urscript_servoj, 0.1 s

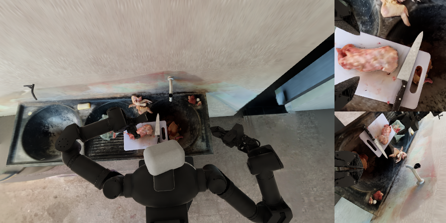R joints 62 -45 -99 -152 -85 61 38, 269 -295 303, 56 54 -62, 65 -76 -7, 0. L joints 81 122 78 -127 82 73 -5, 349 187 79, 6 -16 -98, -95 -31 0, 92. Camera 59 -20 1285, 33 -2 -95, -7 -100 -1
servoj([1.0839, -0.7848, -1.7295, -2.6577, -1.4904, 1.0700, 0.6681]) # right
rq_move(255) # right
servoj([1.4159, 2.1319, 1.3639, -2.2130, 1.4268, 1.2709, -0.0796]) # left
rq_move(0) # left

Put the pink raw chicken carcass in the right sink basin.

servoj([1.4473, 2.1628, 1.3626, -2.1948, 1.4569, 1.2576, -0.0281]) # left
